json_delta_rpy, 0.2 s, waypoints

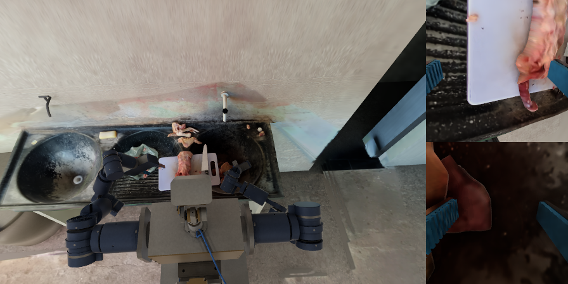R 479 -255 -136, 51 -23 -83, 26 -88 40, 67. L 379 223 96, 20 -42 -88, 13 -88 45, 92. Camera -185 -44 1234, 53 -3 -85, -6 -100 0

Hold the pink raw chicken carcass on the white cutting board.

{"right": {"position": {"x": 0.0, "y": -0.2, "z": -0.2}}, "left": {"position": {"x": -0.1, "y": 0.0, "z": -0.1}, "rotation": {"roll": 0.0, "pitch": 0.1, "yaw": 0.0}}}
